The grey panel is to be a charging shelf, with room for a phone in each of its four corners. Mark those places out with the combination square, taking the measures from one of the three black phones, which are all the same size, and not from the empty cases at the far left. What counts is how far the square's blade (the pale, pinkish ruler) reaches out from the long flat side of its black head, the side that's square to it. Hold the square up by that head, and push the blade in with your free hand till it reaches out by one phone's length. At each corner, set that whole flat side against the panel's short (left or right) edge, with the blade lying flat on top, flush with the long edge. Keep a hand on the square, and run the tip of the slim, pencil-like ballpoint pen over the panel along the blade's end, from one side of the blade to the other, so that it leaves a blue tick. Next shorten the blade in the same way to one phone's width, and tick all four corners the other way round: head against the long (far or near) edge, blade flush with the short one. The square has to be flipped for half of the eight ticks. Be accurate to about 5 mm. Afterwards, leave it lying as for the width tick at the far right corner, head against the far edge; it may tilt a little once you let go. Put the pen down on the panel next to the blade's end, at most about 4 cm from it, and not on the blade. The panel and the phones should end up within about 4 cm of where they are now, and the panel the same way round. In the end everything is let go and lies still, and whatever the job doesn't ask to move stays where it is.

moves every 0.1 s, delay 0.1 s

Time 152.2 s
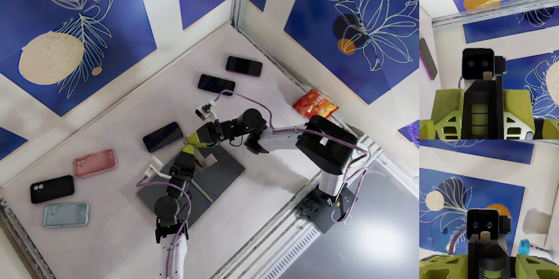C573 R485695309406486468482598511026 L486693306527494596517402489066

L499503500
hold
hold
hold
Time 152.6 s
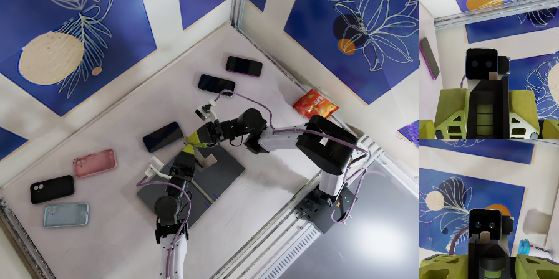C573 R485695309406486468481598511026 L486694306527495596517402490066

hold
hold
L500499500501500500460
L499499500501500500460
L500499500501500500460
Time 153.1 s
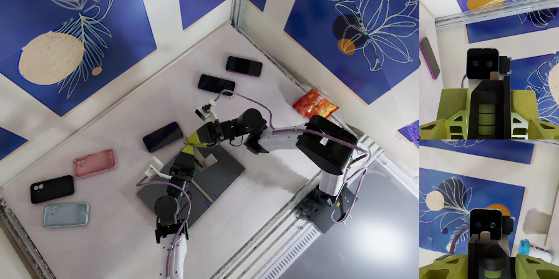C573 R485695309406486468481598511026 L486695306527495596517402491038

L500498499501500500472
L500498499501500500473
L500498499501500500473
L500498499
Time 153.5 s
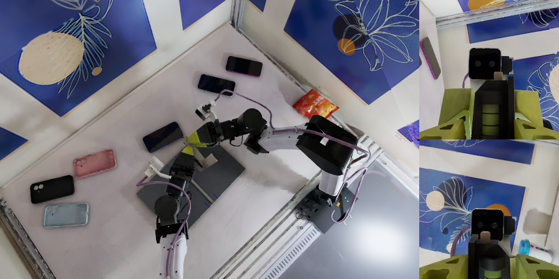C573 R485695309406486468481598511026 L486695306527496596516402491028

L500498499
hold
L500498499
R499500500500500500525 L501498499
R499500500500500500525
R500500500500500500522
R499503501 L500496499
R499505501 L500495499
